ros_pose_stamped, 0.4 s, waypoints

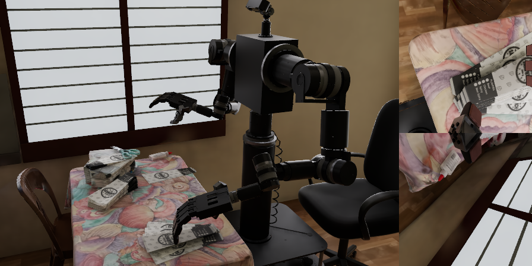R 353 -473 239, 93 1 -38, 1 -100 0, 117, tips -37 84 167, 68 210 227, 65 238 202, 65 258 170. L 456 431 86, 10 -88 -46, -73 -38 57, 117, tips -32 -92 163, 54 -217 211, 48 -243 186, 46 -261 153. Camera 947 1677 957, -32 -88 -34, -94 34 0
right_pose: {position: {x: 0.3526, y: -0.4726, z: 0.2386}, orientation: {x: -0.830, y: -0.001, z: -0.558, w: 0.003}}
right_gripper: {position: 0.1170}
right_thumb: {thumb_x: -0.0371, thumb_y: 0.0844, thumb_z: 0.1675}
right_index: {index_x: 0.0679, index_y: 0.2101, index_z: 0.2267}
right_middle: {middle_x: 0.0652, middle_y: 0.2382, middle_z: 0.2022}
right_ring: {ring_x: 0.0653, ring_y: 0.2575, ring_z: 0.1699}
left_pose: {position: {x: 0.4562, y: 0.4313, z: 0.0860}, orientation: {x: 0.792, y: -0.318, z: 0.249, w: 0.458}}
left_gripper: {position: 0.1171}
left_thumb: {thumb_x: -0.0323, thumb_y: -0.0921, thumb_z: 0.1635}
left_index: {index_x: 0.0535, index_y: -0.2167, index_z: 0.2107}
left_middle: {middle_x: 0.0484, middle_y: -0.2433, middle_z: 0.1856}
left_ring: {ring_x: 0.0458, ring_y: -0.2605, ring_z: 0.1528}

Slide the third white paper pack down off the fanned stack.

right_thumb: {thumb_x: -0.0373, thumb_y: 0.0845, thumb_z: 0.1669}
right_index: {index_x: 0.0678, index_y: 0.2101, index_z: 0.2267}
right_middle: {middle_x: 0.0649, middle_y: 0.2381, middle_z: 0.2022}
right_ring: {ring_x: 0.0648, ring_y: 0.2574, ring_z: 0.1699}
left_pose: {position: {x: 0.4487, y: 0.4673, z: 0.0894}, orientation: {x: 0.806, y: -0.300, z: 0.257, w: 0.441}}
left_gripper: {position: 0.1169}
left_thumb: {thumb_x: -0.0322, thumb_y: -0.0922, thumb_z: 0.1634}
left_index: {index_x: 0.0532, index_y: -0.2166, index_z: 0.2106}
left_middle: {middle_x: 0.0482, middle_y: -0.2433, middle_z: 0.1856}
